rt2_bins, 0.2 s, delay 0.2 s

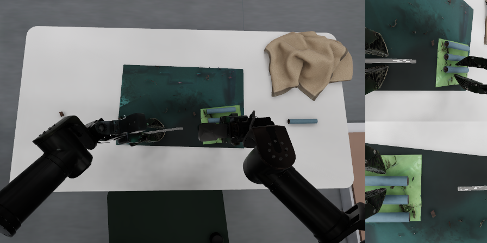R 408 -228 23, 14 8 -99, 99 -2 14, 26. L 425 -15 17, 4 -70 -71, -100 -5 0, 16. Camera 308 -34 850, 17 -7 -98, -10 -99 5

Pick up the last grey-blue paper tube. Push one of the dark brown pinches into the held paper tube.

0 127 128 134 128 127 128 197 127 129 133 128 128 128 195
